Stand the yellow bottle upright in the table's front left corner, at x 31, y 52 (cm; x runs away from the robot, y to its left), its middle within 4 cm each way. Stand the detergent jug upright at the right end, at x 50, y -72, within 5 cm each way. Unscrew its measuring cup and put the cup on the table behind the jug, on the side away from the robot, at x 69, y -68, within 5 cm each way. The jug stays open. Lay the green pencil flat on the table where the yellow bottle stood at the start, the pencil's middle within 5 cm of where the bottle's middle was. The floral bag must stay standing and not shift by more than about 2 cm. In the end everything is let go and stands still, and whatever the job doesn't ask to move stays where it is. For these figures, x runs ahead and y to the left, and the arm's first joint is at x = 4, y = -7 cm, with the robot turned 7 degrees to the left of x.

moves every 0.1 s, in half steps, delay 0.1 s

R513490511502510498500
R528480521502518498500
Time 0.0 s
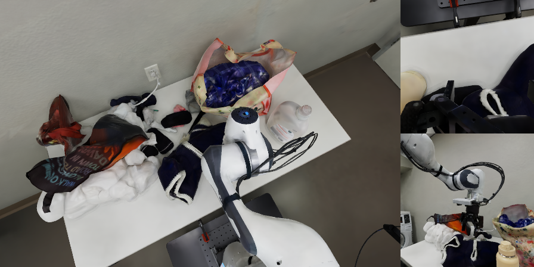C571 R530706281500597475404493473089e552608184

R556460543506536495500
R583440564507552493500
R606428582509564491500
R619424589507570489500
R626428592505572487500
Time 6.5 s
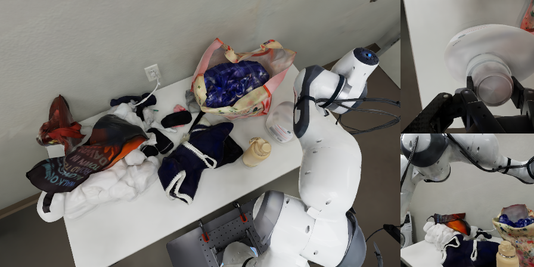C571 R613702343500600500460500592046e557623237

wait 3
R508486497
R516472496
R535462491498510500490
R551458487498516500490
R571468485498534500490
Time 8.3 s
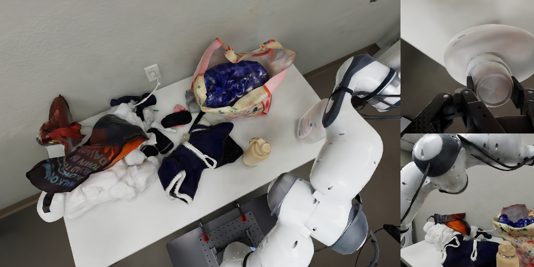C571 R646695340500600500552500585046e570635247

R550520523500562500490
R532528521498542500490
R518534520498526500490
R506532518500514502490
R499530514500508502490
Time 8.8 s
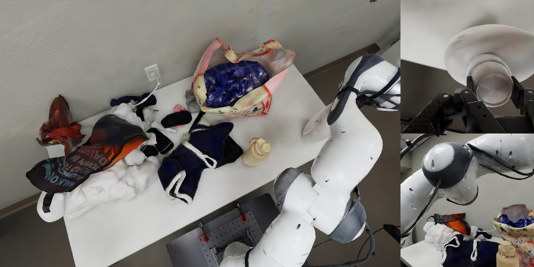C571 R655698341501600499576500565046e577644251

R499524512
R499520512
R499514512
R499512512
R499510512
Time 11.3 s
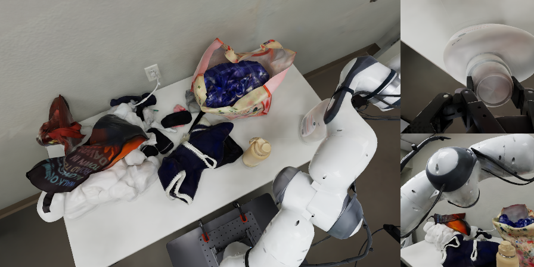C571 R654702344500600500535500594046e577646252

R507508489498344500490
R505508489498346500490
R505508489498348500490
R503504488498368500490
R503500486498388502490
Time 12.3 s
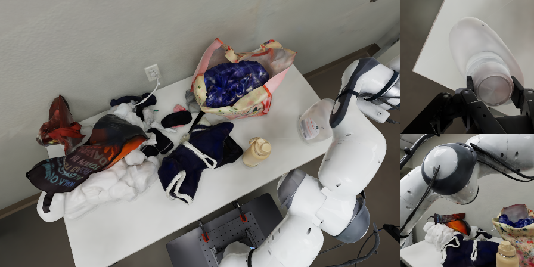C571 R654702345500600501419499558046e580645250

R505456485496492500490
R505466487496492500490
R505480487496492500490
R505492487496494500490
R503498488496494500490
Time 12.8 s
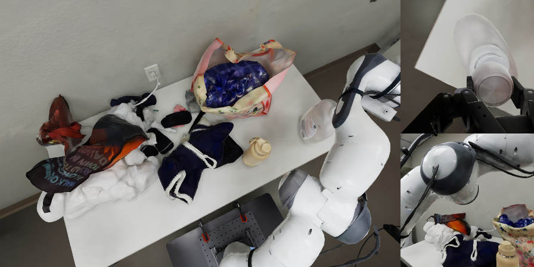C571 R654696344500600502418499557046e581645249

R503498488494494501490
R503498488494494501490
R503498490496494500490
R506498495
R504500498
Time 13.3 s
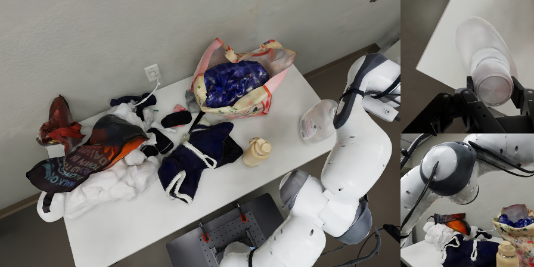C571 R654696343500600500417500556046e581645249

hold
hold
R500502504
R500502502
hold
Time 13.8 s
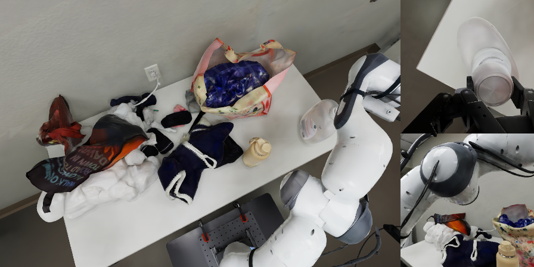C571 R654696343500600500416500555046e582646249

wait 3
R485498512502502500490
R470498525504504500490
R439498554510506499490
R411498577516510498490
R393506595520514498490
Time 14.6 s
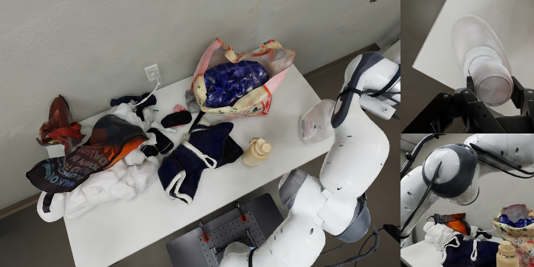C571 R651696347501600501416500555046e580646250

R383516598522516500490
R394532587520516502490
R409546575520516502490
R432566563520516504490
R447578557518516504490
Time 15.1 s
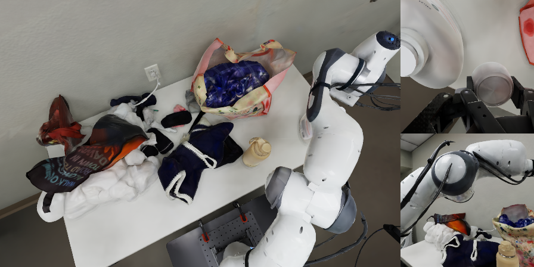C571 R634701366505599512419497558046e572645254

R463594550518516504490
R477606549517516504490
R487620550517516504490
R493628553517516504490
R495632553516514502490
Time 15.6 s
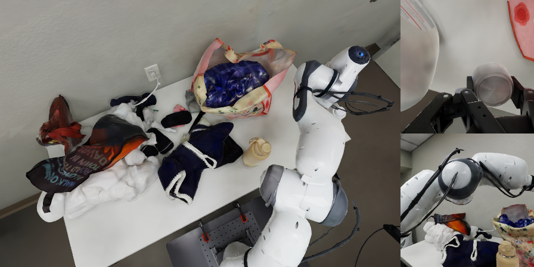C571 R629719377505598521422491562046e569648257

R497632553516514502490
R499626548514512503490
R502622544512512503490
R504612542512512503490
R508606541512510501490
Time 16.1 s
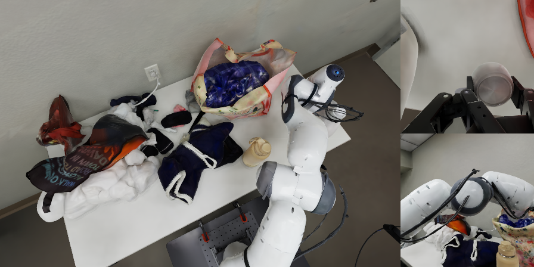C571 R628744384506597526425487565046e571660262

R510600537510510501490
R509594535508508501490
R509576531508508501490
R509558529510508501490
R507538527510506501490
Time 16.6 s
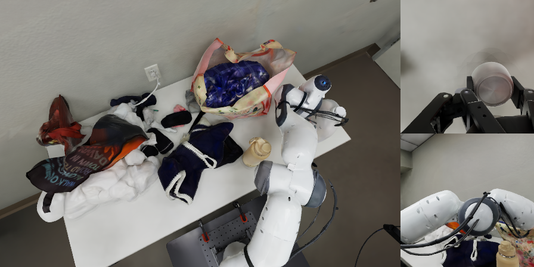C571 R629763387506596526426487566046e573673266

R504524524508506503490
R502514522508506503490
R502510518506506503490
R499506514506506503490
R499504512506506503490
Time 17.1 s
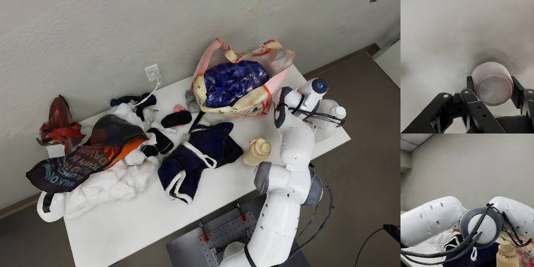C571 R630768389506596528426486565046e574679266

R497500510504506504490
R497500510504506504490
R497500508504506504490
R497500506504506504490
R496500504504506502490
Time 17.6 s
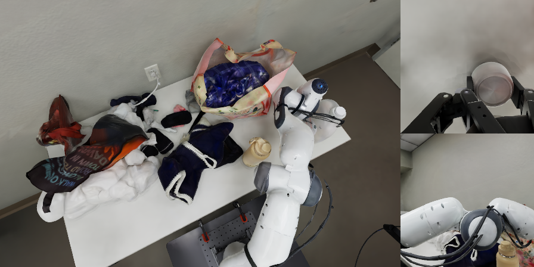C571 R630769390506596529426485566046e574681266

R498500504
hold
hold
hold
hold
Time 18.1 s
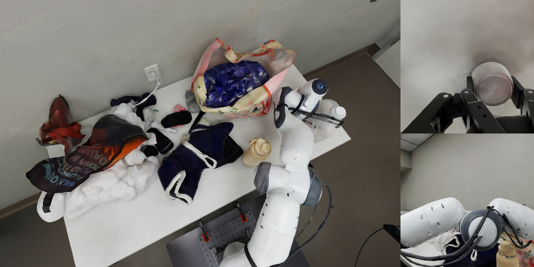C571 R630768391506595530428483567046e574681266

R498502496
R498500496
R498498496
R498496496
R500496496
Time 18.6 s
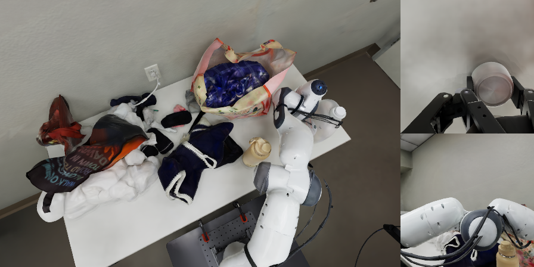C571 R630769391506595531428483567046e574681267

R500496496
R500496496498500500520
R500496496498500500520
R500496496498500500520
R500496496498500500513
R502498496
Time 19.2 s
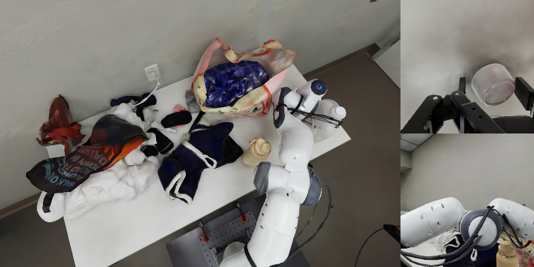C571 R630769391506595531428483567065e574681267

hold
hold
hold
hold
hold
hold
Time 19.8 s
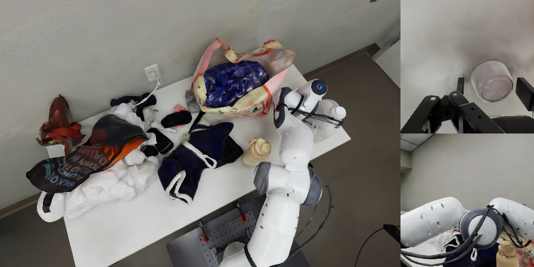C571 R630769390506595530428483567066e574680267

hold
R498478496
R495458492
R492424483
R487398473
